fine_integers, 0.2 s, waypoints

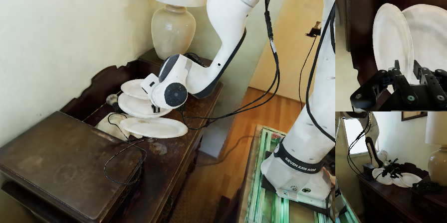R 574 -87 72, 53 -60 -61, -35 50 -79, 32. Camera 238 561 605, 28 -71 -64, -89 -44 10
57352,-8692,7150,-8176,24098,-11656,3165

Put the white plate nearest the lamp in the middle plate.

58562,-9636,5971,-8201,24146,-11528,3230
